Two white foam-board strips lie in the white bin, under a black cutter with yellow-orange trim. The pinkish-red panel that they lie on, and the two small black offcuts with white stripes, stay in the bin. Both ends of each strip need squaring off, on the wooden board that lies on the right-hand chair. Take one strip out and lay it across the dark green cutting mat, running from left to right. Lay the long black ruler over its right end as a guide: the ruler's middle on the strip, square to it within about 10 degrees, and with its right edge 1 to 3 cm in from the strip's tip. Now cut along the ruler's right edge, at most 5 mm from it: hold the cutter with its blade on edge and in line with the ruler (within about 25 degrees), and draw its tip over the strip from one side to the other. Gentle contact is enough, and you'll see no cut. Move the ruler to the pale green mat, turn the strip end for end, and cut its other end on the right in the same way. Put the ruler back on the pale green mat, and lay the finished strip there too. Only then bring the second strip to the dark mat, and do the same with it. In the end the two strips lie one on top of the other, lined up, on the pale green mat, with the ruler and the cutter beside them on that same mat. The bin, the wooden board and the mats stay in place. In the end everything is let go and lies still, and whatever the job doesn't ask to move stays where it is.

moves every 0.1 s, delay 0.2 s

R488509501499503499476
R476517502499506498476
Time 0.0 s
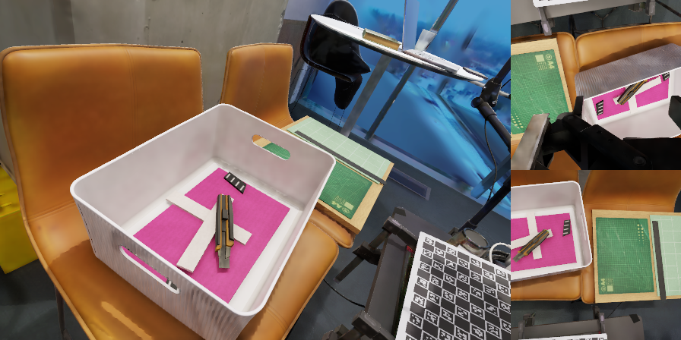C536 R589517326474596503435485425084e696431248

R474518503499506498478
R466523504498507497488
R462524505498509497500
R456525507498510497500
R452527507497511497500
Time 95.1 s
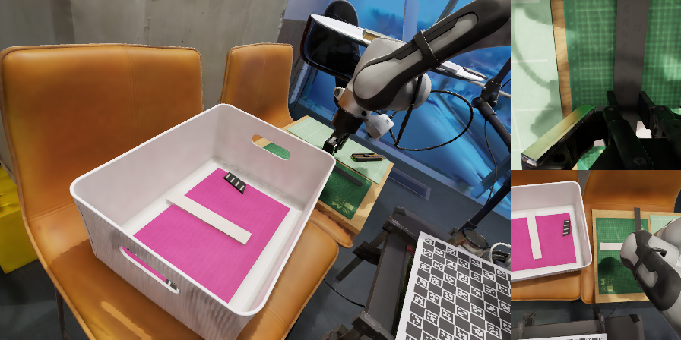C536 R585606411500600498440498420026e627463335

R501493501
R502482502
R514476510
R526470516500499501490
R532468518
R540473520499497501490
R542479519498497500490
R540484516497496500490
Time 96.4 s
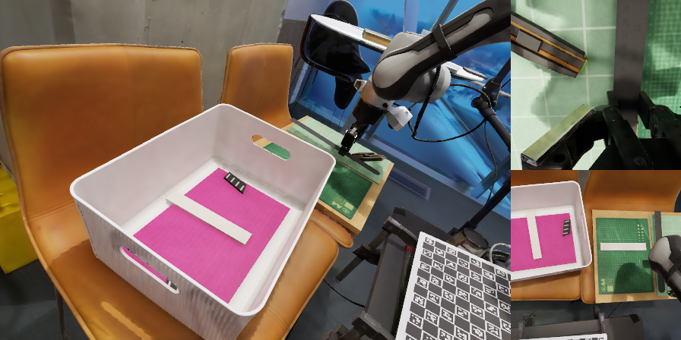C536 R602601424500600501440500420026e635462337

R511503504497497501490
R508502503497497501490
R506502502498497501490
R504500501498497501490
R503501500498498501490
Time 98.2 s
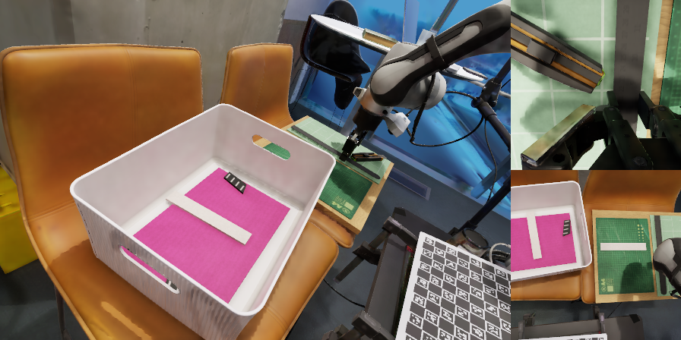C536 R605607425499600498442498418026e636466340

R499498497
R499498497
R499498497500500500515
R499498497500500500515
R499498497500500500515
R499498497500500500509
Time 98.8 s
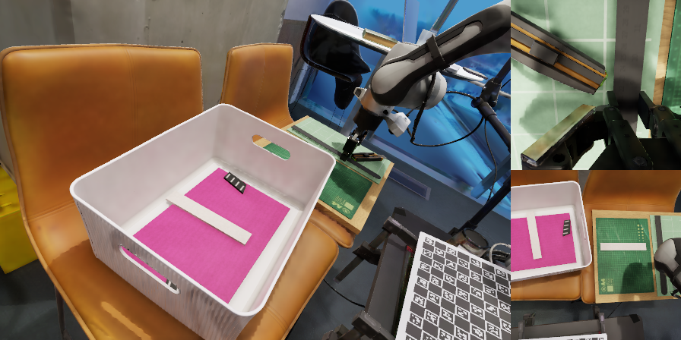C536 R606607425499600498442498418029e637467340

R501498498
R502498498
R502498498
R502498498
R502498498
R502499499
R502499499
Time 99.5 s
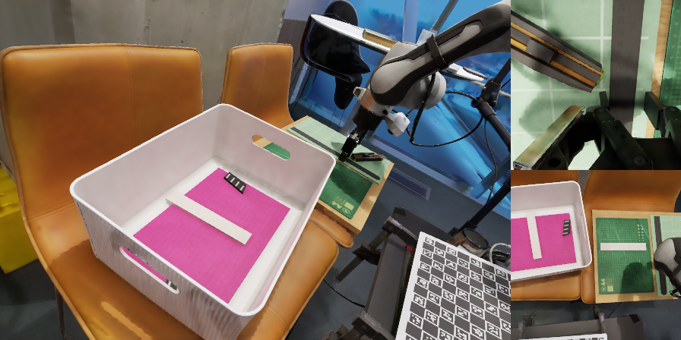C536 R605606425499600498442498418042e637466340

R500490499500504500500
R497480498500508500500
R493474496500515499500
R489471493500521499500
R484476489500525499512
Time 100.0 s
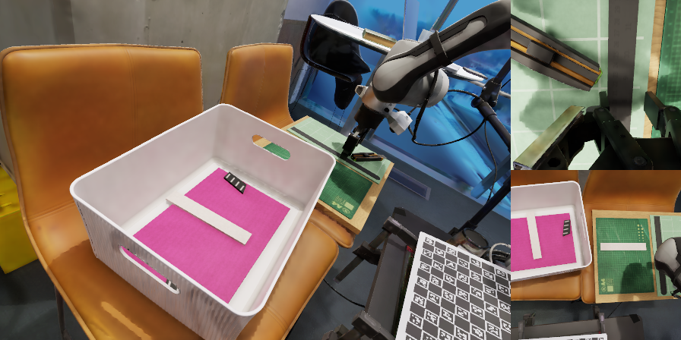C536 R605604425498600498439497420042e636464339

R481482486500527499512
R479489484499528498510
R478493483499528498500
R477496484499528498500
R476497484500528498500
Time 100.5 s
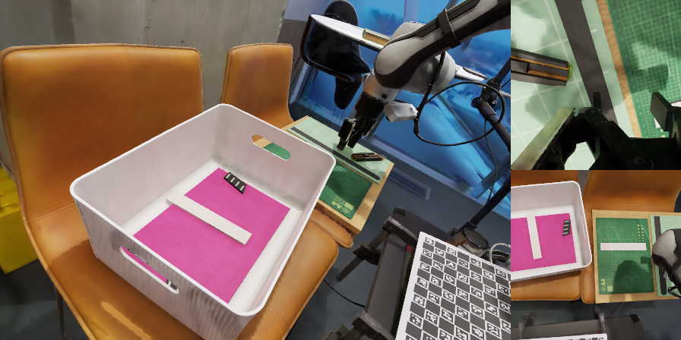C536 R599596421498600498419497442054e633458334

R476498485500528498500
R476499485500528499500
R475499485500528499500
R475500486501528499500
R474500486501529499500
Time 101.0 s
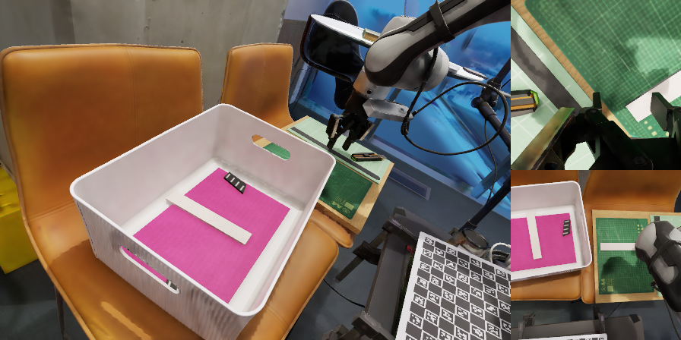C536 R589595414499600497404498472054e626457330

R474500486501529499500
R473501487501528499500
R474501487501528498500
R474502488501528498500
R474503488501528499500
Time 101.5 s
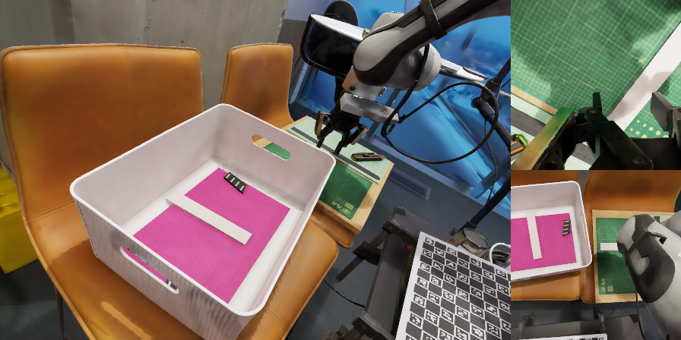C536 R580594408499600497400499507054e620456325

R474504488501528499500
R476506489501527499500
R482507494501520498500
R486511497501517498500
R490515500501515499500
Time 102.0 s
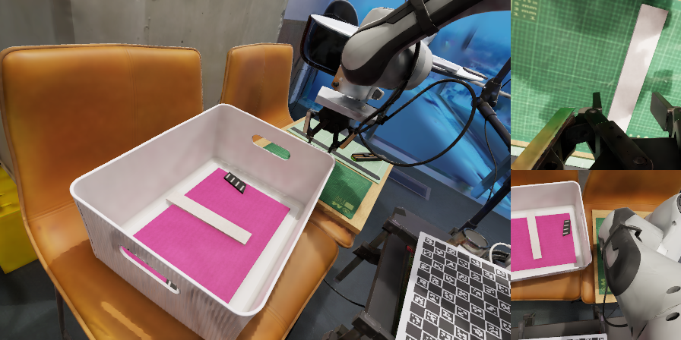C536 R571594402498600497408500539054e615456321

R491517501501514499500
R491517502501512499500
R492514504502509499500
R492514507502506499500
R492515508503504499500
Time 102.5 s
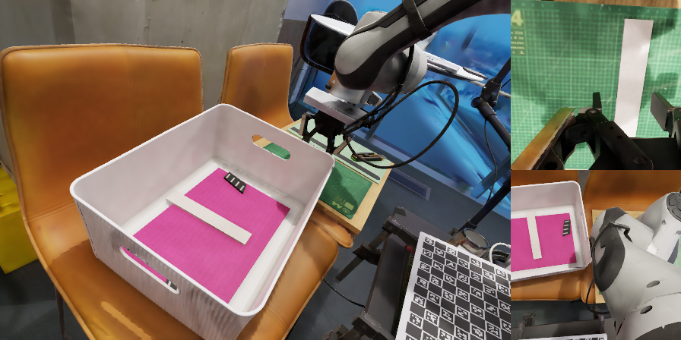C536 R569596399499600496416501554054e612457319

R493517510503502499500
R492517510503502499500
R492514511503501500500
R491511511503501500500
R491509512503501500500
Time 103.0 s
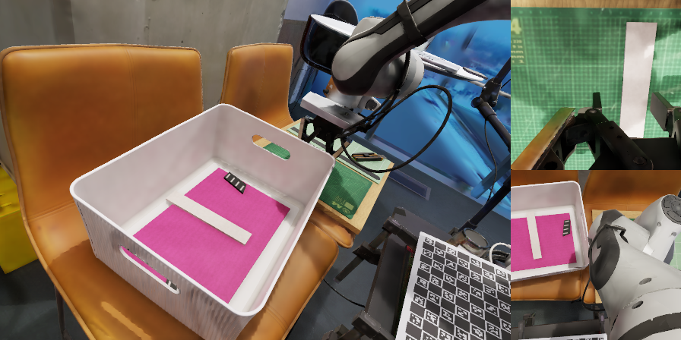C536 R569599398500600496418502557054e611458319

R490508512503501500500
R490508512503501500500
R492508510
R495507507
R498505504
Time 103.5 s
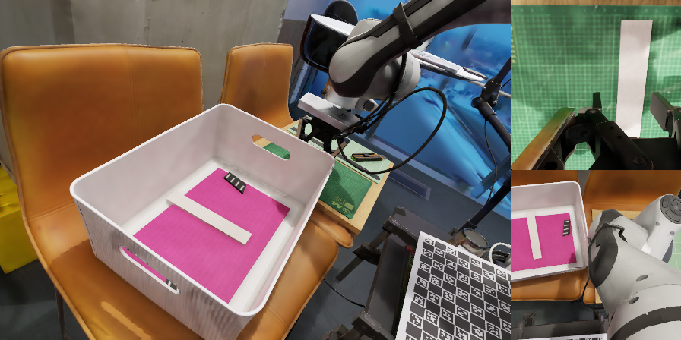C536 R567600399499600497418501557054e610460320

R499501502
hold
R501497499
R501497498
R501498497
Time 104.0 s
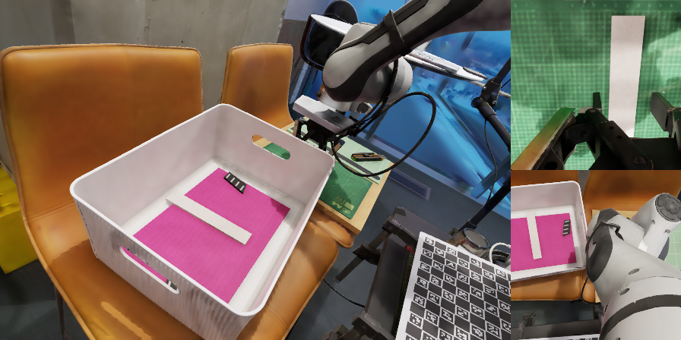C536 R566602401500600499418500558054e609462320

R501498497
R501498497
R501498497
R501498497
R501498497
R501502497
R500506496
R500510496
R499513496
R499516497
R499517499
R499515501
R498511502
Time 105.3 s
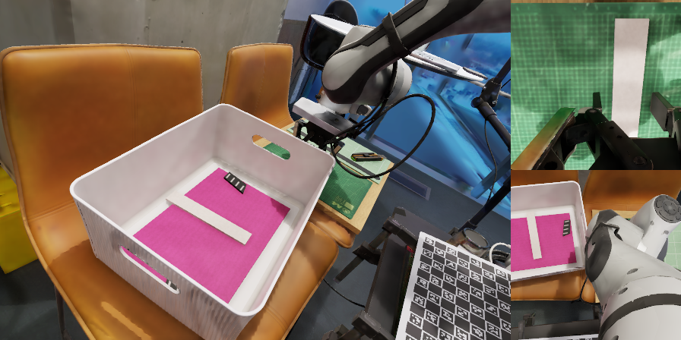C536 R567604400500600498418501558054e608463320

R497508503
R497507504
R497506504501499502460
R497506504501499502460
R497506503501499501460
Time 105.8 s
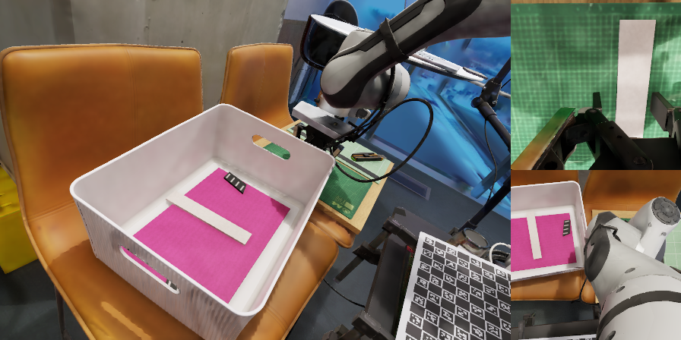C536 R567605399500600498418502558053e608464321

R499505502500499501460
R500504502500499501468
R500504502500499500471
R500503502500499500471
R500503502500499500471
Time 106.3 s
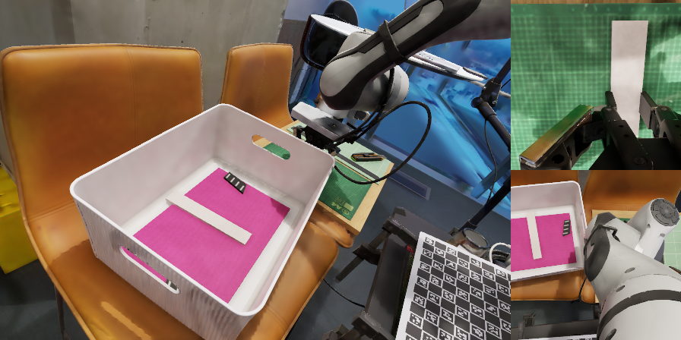C536 R566606400499600499419500558030e608464321

R500503502
R500503502
R500503502
R500503502
R500497502
R500491502
R505485508500492500490
R511479515500484500490
R511480514500462500490
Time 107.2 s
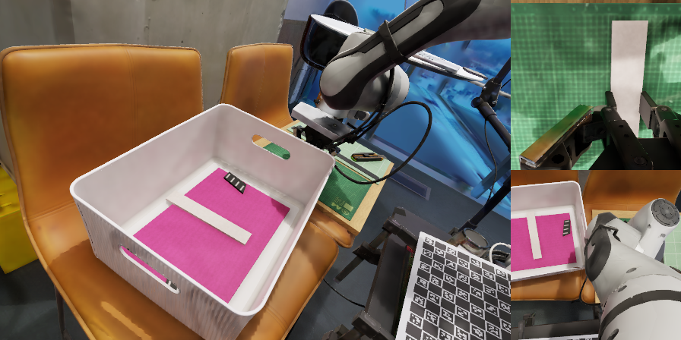C536 R566606400499600498418500557030e609464322

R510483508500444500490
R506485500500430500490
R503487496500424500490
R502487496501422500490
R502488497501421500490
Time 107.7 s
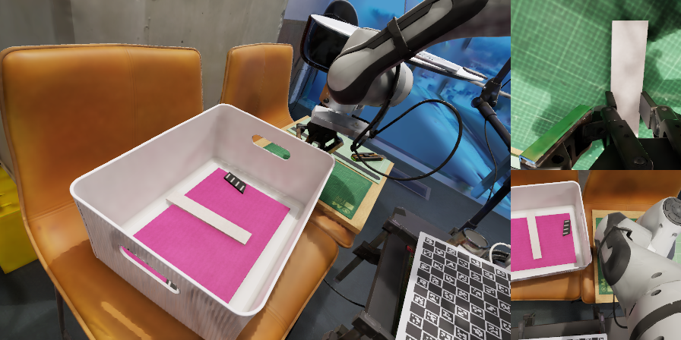C536 R568604405498600499400498503030e614464326

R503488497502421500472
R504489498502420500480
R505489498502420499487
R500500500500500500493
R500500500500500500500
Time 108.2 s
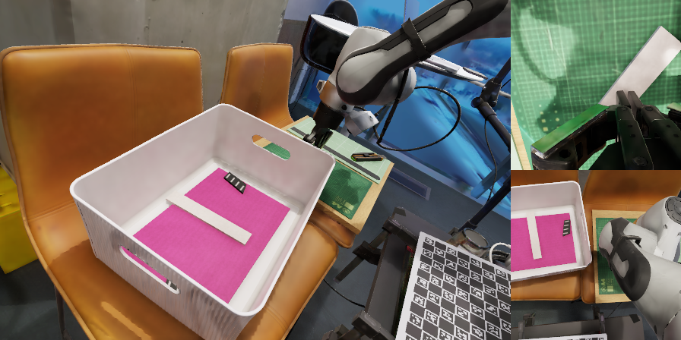C536 R568604404497600498444496417004e621463331

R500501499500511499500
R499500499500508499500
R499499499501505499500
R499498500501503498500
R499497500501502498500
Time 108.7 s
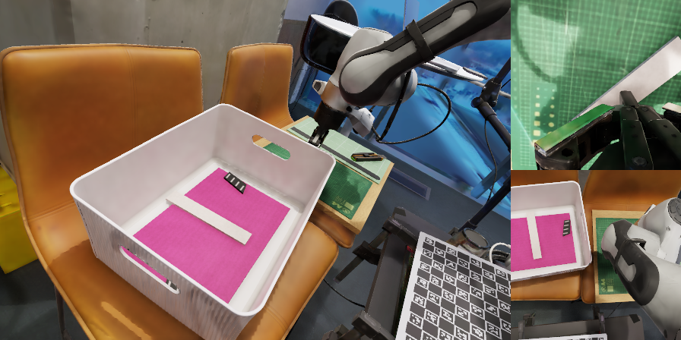C536 R568604404495600497455495411000e624463333

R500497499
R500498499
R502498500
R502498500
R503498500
